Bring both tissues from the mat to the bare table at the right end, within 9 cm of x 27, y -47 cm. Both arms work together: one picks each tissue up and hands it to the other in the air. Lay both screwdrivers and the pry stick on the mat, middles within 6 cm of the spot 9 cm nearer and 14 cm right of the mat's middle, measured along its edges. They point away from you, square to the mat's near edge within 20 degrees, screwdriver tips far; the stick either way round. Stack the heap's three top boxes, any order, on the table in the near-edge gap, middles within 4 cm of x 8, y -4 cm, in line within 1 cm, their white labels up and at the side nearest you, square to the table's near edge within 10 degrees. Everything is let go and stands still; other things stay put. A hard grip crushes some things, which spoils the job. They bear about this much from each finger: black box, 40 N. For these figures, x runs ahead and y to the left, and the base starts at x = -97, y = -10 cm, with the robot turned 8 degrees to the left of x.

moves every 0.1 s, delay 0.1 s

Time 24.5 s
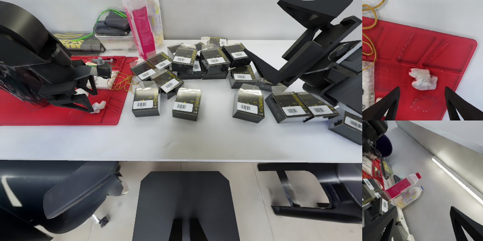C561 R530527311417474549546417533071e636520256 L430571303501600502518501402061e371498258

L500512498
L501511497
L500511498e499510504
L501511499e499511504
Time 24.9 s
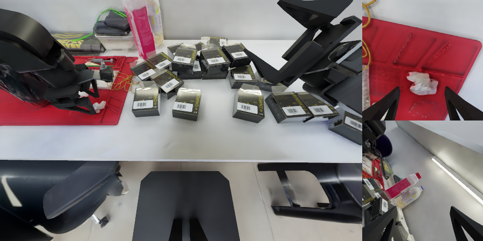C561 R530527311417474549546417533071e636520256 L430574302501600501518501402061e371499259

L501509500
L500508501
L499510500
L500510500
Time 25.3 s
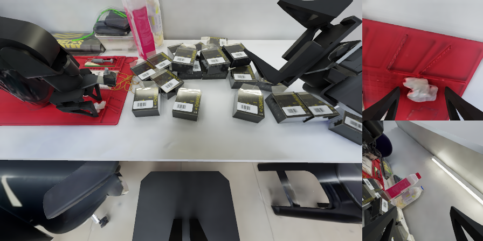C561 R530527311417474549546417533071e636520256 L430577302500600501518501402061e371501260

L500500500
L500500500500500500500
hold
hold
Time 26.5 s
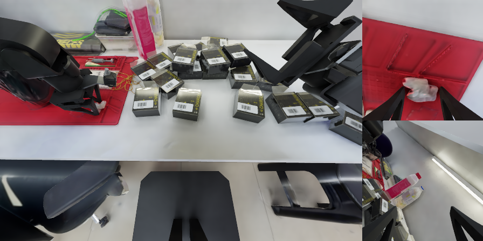C561 R530527311417474549546417533071e636520256 L430577302500600501518501402046e370502260

L500501500500500500494
L500501501500500500494
L500501501500500500494
L499501501500500500495
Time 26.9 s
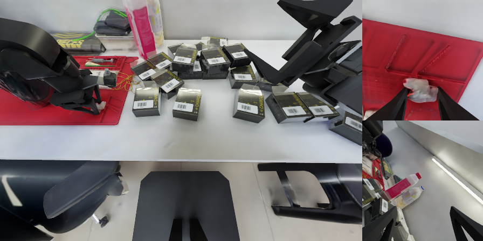C561 R530527311417474549546417533071e636520256 L430577302501600501517501402040e370502260

L499501501500500500495
L500501501500500500507
L500489500
L500477500
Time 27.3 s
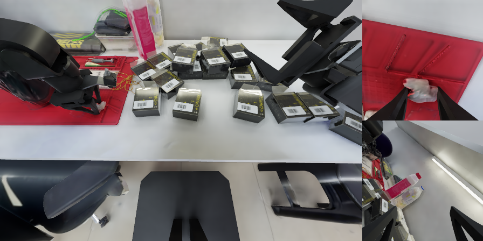C561 R530527311417474549546417533071e636520256 L430577302500600501517501401039e370502259

L507466502501500495500
L511459506504500491500
L511460506504501491500
L514462505503501489500
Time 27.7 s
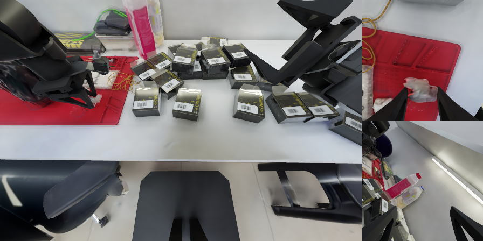C561 R530527311417474549546417533071e636520256 L434566301508600499516498401039e370499256

L518463505504501487500
L516468506504500488500
L518470506503500487500e501489494
L523470506503500485500e502489497
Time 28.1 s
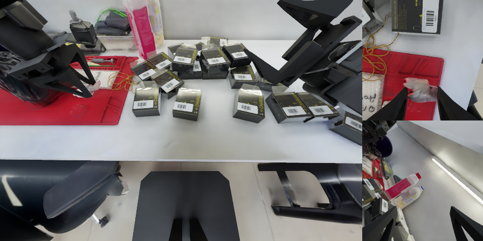C561 R530527311417474549546417533071e636520256 L442554300526597501513497401039e369497254

L519474505503500489500
L523479504502501489500
L532477504503502487500
L530480503503503489500
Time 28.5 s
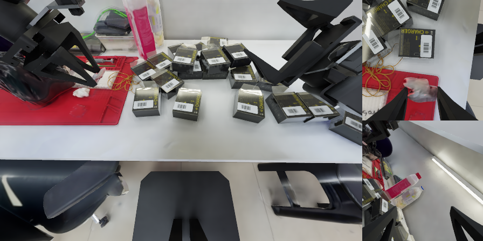C561 R530527311417474549546417533071e636520256 L451546301544590503513497401039e370495253

R498500499502498499500 L532483500502504489500
R496501498504496498500 L535483500502503487500
R496501499505497498500 L534487497501504489500
R493500498507495498495 L534488494500505489500
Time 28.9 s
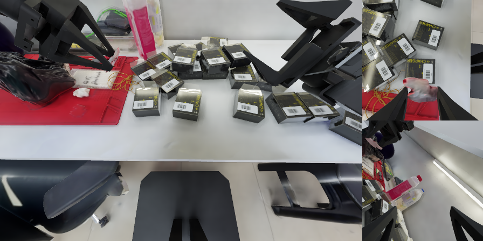C561 R530527310415473546543416531071e636520256 L462539304560580506512499401039e371494257

R490500495509492498495 L537486495500504487500
R489501496509492498494 L535488495501504489500e508505519
R488501496509492497500 L535489493501505489500e508507520
R488502495510492497500 L538487493501505487500
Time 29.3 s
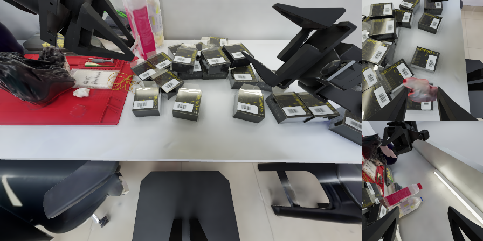C561 R527528307411471534538411524065e636521258 L475533304574567506510498400039e374495263

R489501496509493498500 L534488493501505489500
R488501496509492498500 L535490493502505489500
R487500495511491497500 L537490494501505487500
R488499497509492497500 L534492492501506489500
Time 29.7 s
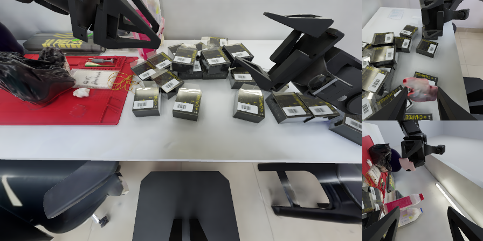C561 R524529305406472520532406515064e634522262 L488528304586551505507498400039e377497270

R486497496510492498500 L535496492501505490500
R483496495511492498500 L536498493501504488500
R483496496509492498500 L534501490501505490500e518518528
R481493498507495499500 L526503490500505493500e514518522
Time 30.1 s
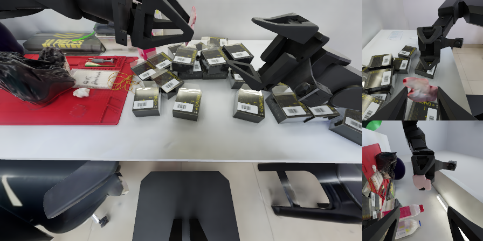C561 R519530302404474506527404507064e631523267 L501526304594535504504500400039e383500279

R480491500505497500500e490506517 L521501492500504493500
R479490497504496500500e489507517 L518502494500503495500
R485491498503498501500 L514501493500503497500
R488496498 L508500494500503499500
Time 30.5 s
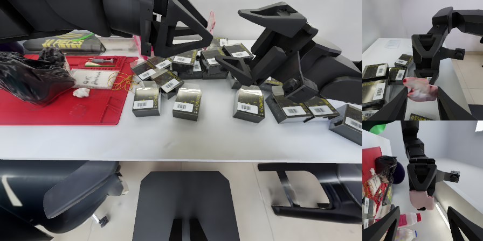C561 R513528302403475501525403501064e628524272 L508527304596527502502500400039e387505285

R488496498 L505499494
R487494497 L504499495
R488494496 L504499495
R488493496 L504499495
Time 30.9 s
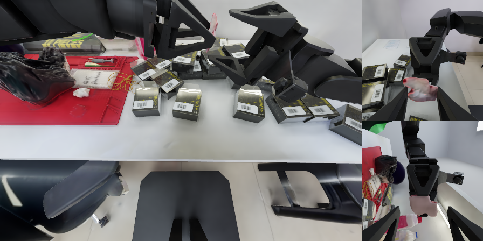C561 R510528303403475502525403502064e627524275 L508527304596526502502499400039e387506285

R488493496 L504499495
R490493495 L504499496
R493493495502498501495 L502499497
R495493496502498501495 L501499498
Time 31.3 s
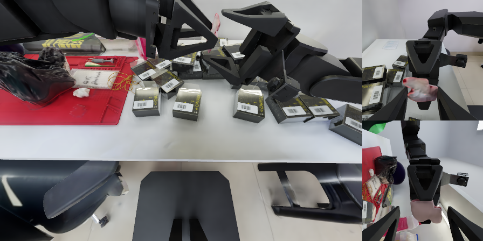C561 R508528303403475502525403502063e625525277 L509527303597526501501500400039e388506286

R495493496501498501494
R495493496501498501494
R495493495502498501494
R497494497501499501494
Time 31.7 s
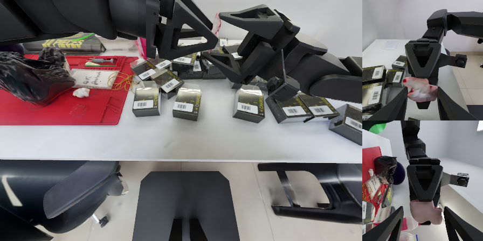C561 R507527302403475501525403502052e625525277 L509527303597526500500500400039e388506286

R499497498500499500494
R499498498500499500494
R499499499500500500494
R499499498500500500494
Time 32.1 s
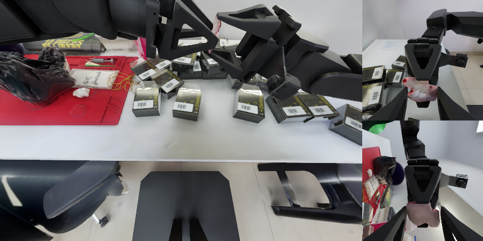C561 R507526302403475501525403501044e625525278 L509527303597526500500500400039e388506286

R500500498500499500494
R500499498500499500494
R500499499500500500494
R500499499500500500495
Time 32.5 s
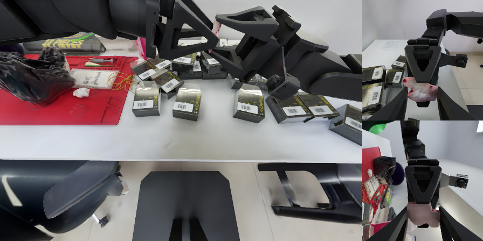C561 R507526302403475501525403501040e625525278 L509527302597526500500500400039e388506286

R500499498500500500507
L500500500500500500526
L500500500500500500526
R512504501 L493499500500500500516
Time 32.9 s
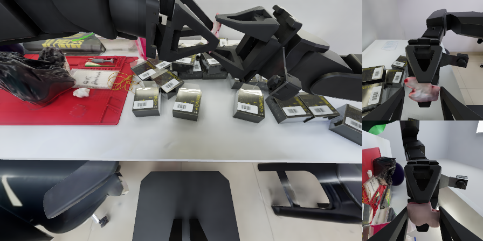C561 R506526302403475500525403501040e625524277 L509527302597526500500500400055e388506286

R524508503 L487497500
R536512511499504495500 L479497504500498501500
R540515516498505490500 L472496508501496502500
R540513519499506489500 L471495509501496502500
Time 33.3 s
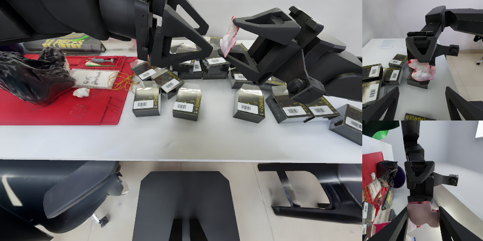C561 R514527300402478496522402501040e629522271 L505527301596528497497500400064e385506284

R527507517500506494500 L481495508501497501500
R527509518499505492500 L480499511500496504500
R533512518499504488500 L474503510500497507500
R542509525501508487500 L468502515501495508500
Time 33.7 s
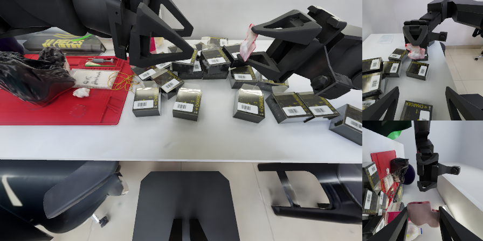C561 R524530302401490497510400501040e634518261 L499528299594533496495500400064e381505278

R544510525500508486500 L467504519499493508500
R541510523500506486500 L469504517500494508500e487502481
R541509522501506487500 L469505517500495508500e487503481
R543509523500507487500e506498479 L469502516500495507500
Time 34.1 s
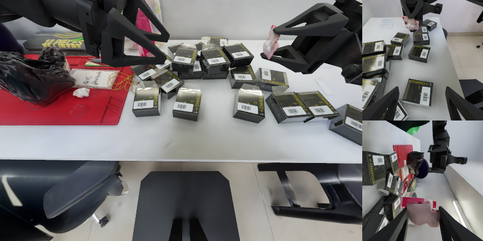C561 R537533308400509500491400501040e638513252 L488531301589546497497500400064e376503271

R544509523501507486500 L468506517499494508500
R543506523501507488500 L468505516499494507500
R544509521500507487500 L468504516500494508500
R545507521501507487500 L468504515500494508500
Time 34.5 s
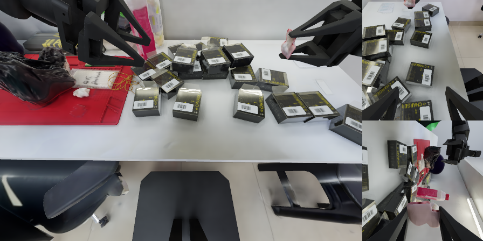C561 R551537313404529502471404501040e639512247 L478534303582557498498499400064e373503266

R544506521501507488500 L469503515500494508500
R544507521500507488500 L468505514500494508500
R545507520500506487500 L468504514500495508500
R545507519501506487500 L467504514499495508500
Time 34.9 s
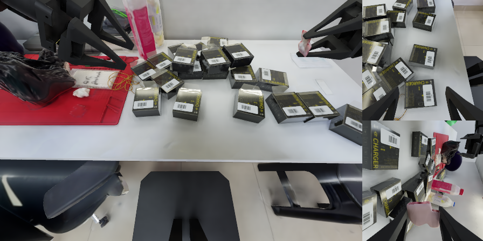C561 R564539318412547505453412500040e639510244 L469537305573568499500499400064e372502262

R544507519500507488500 L468504514500494507500e493504488
R544509517499507488500 L468504513500494507500e493505487
R544509517500506488500 L469504512500495506500
R543509517500506487500 L470507512499495507500
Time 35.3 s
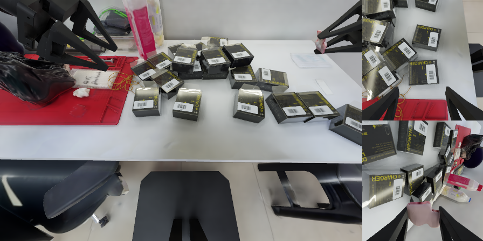C561 R579542324422562509438422501040e639509244 L459539307564577501501500400064e370502259

R543509517499506487500 L469507511499494507500
R540508517499505488500 L470506510499494507500
R539509518499505488500 L470504510499495507500
R540509516499505487500 L471503510500495506500
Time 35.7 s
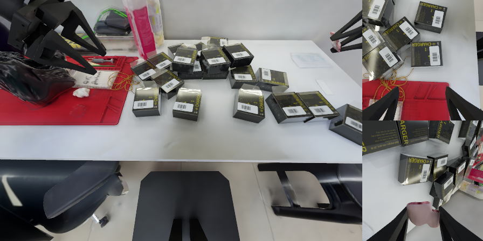C561 R594545329436576512424435503040e639508245 L449543309554584500503499400064e369502257

R540509515499505488500 L471504510500494506500
R540510515500504488500 L470504509500495506500
R541513515499505487500 L471504509500495506500
R539512512499505487500 L473504509500495506500
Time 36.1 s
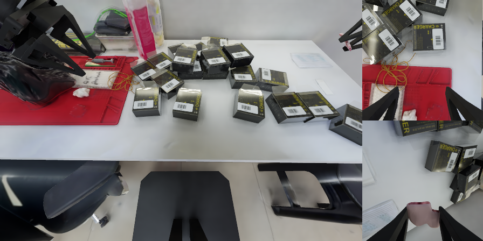C561 R608548334451586515413450505040e638507248 L441546310545589500504498400064e369502256

R538516510499505487500 L473506508500495506500
R538519508499505487500 L473507508500495507500
R536521506498504487500 L474507508500495506500
R533525503498504488500 L476507507500495505500
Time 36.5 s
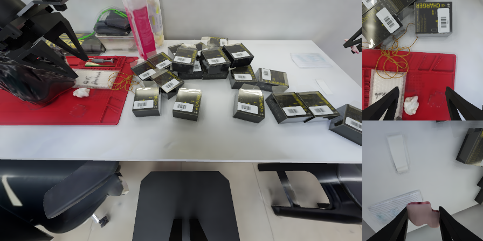C561 R621552338469594516406468507040e637506250 L434549312536593500505498400064e369501256

R533530501499504487500e498496504 L476508507500495506500e500491494
R532532498498504487500e498496504 L477509505500495506500e500489494
R533529496497504487500 L476510506500495507500
R530525499499504488500 L477513506500496507500
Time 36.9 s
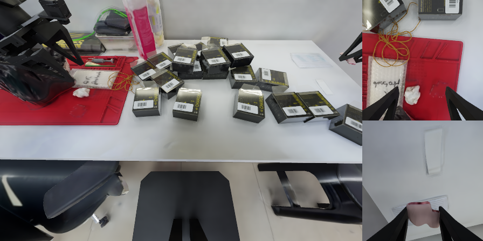C561 R631562338487598517402485510040e637505252 L428552313527596500507498400064e369499255

R525525498498504491500 L477515505500496507500
R517525496497503494500 L479515504499496507500
R515524497498502495500 L480517503499496506500e501495500
R512524497498502496500 L481519503499496506500e502495501
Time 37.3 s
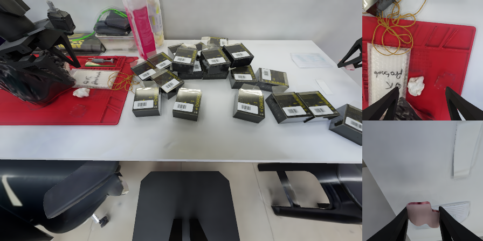C561 R638569339498598519401495512040e636506253 L422557314518598502508500400064e369499255

R511525496497502497500 L482512503499496506500
R509525496497501498500 L485508505500497505500
R508517497498502498500 L486509505500497505500
R508511496498502498500 L487511504500497505500
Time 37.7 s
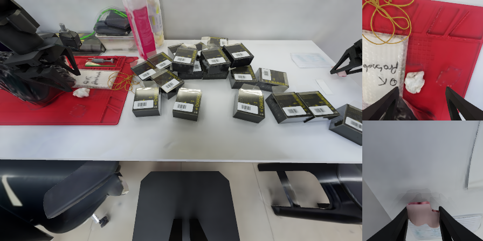C561 R639575339500598518401498512040e636507254 L418562314510599501510500400064e370498256

R506507498498501499526 L488511503500498504500
R506506497498501499526 L490512502498498504500
R507497498499502499516 L490511502498497503500
R507488497 L491510502499498503500
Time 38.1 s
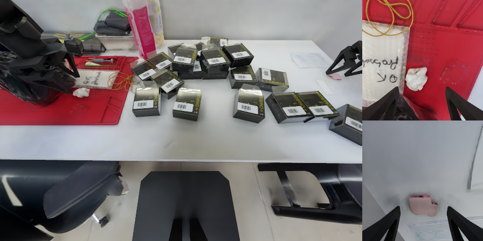C561 R639576339500598518401498513064e636507254 L415565315505600502510501401064e370499256

R506479498 L491508502499497503500
R505475500 L492507501499497502500
R504478501e499490497 L493507501
R505483500e499490498 L493507501
